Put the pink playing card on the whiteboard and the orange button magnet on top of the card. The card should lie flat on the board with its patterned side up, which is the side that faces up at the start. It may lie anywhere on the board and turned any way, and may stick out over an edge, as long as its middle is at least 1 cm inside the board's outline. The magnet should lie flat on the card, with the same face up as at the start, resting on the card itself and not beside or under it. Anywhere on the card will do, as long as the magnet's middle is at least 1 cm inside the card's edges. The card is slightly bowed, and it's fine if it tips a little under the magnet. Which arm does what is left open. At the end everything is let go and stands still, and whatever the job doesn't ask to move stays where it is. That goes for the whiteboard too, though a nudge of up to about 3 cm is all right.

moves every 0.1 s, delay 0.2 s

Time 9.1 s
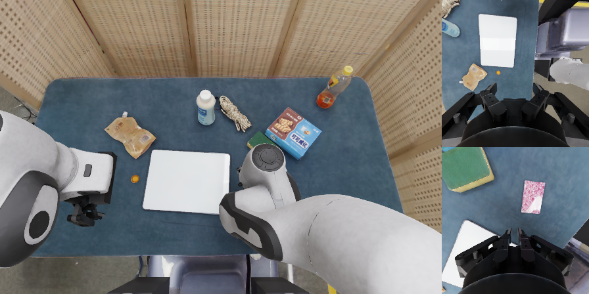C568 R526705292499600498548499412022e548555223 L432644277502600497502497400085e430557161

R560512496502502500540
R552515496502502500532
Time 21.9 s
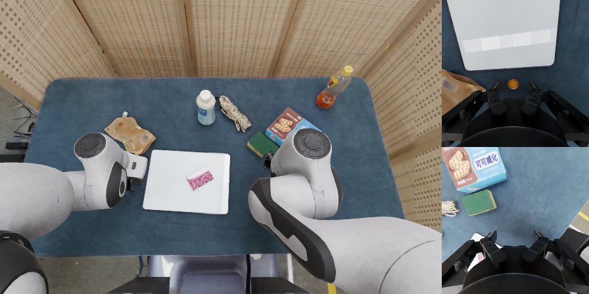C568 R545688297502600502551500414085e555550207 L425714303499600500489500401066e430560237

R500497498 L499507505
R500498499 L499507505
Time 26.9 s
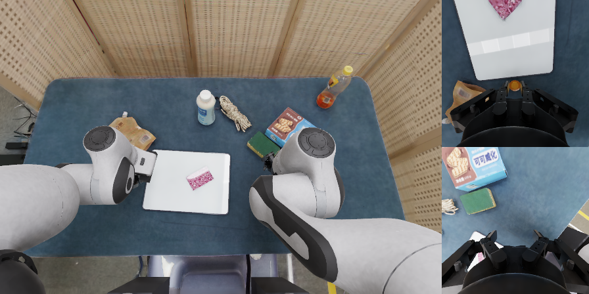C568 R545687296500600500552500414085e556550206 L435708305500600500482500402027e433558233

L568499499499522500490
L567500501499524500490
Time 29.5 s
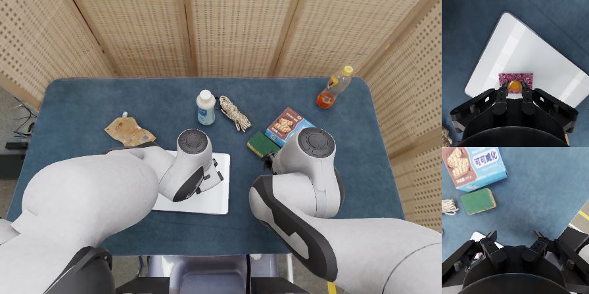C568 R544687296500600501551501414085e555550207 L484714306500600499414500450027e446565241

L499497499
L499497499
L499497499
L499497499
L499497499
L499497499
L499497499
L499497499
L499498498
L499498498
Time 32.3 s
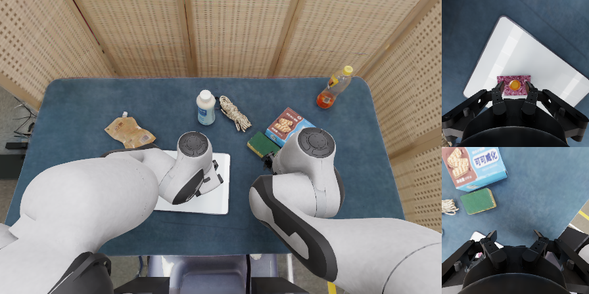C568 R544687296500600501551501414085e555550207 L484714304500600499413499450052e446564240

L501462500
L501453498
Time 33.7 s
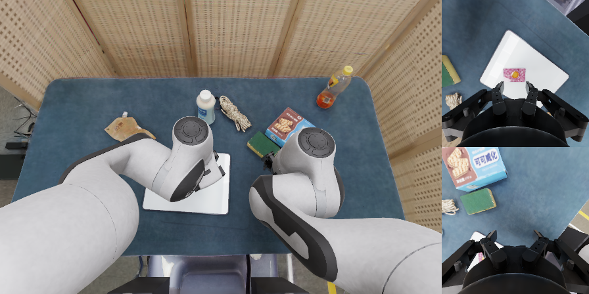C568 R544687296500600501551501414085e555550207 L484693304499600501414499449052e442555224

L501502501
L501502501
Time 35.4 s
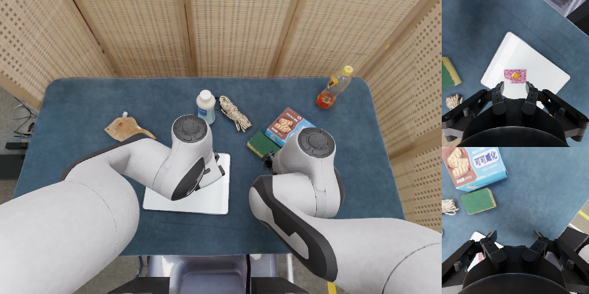C568 R544687296500600501551501414085e555550207 L484693304500600499414500449052e442555225

hold
hold
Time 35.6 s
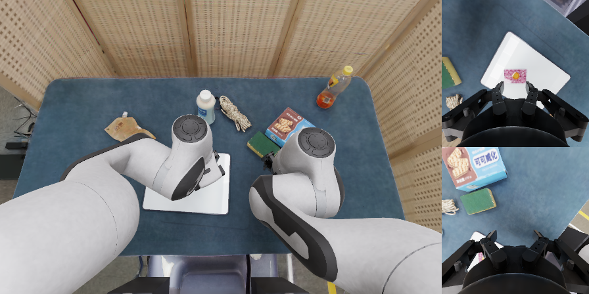C568 R544687296500600501551501414085e555550207 L484693304500600499414500449052e442556225

hold
hold
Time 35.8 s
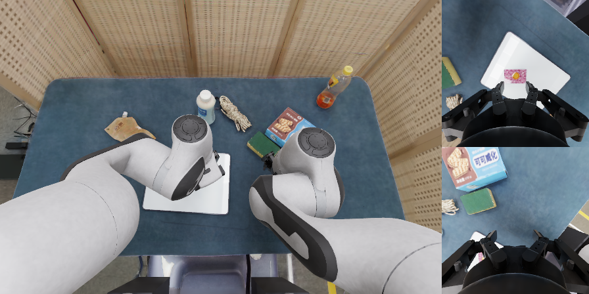C568 R544687296500600501551501414085e555550207 L484693304500600499414500449052e442556225

hold
hold
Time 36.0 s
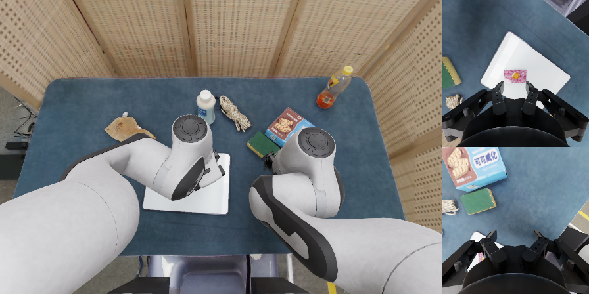C568 R544687296500600501551501414085e555550207 L484693304500600499414500449052e442556225

hold
hold
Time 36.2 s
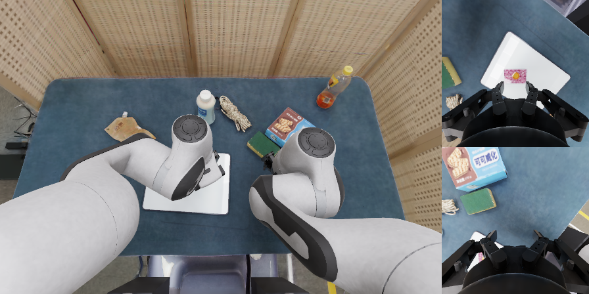C568 R544687296500600501551501414085e555550207 L484693304500600499414500449052e442556225

hold
hold
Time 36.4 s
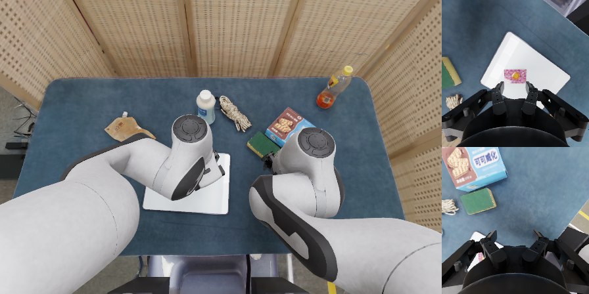C568 R544687296500600501551501414085e555550207 L484693304500600499414500449052e442556225

done
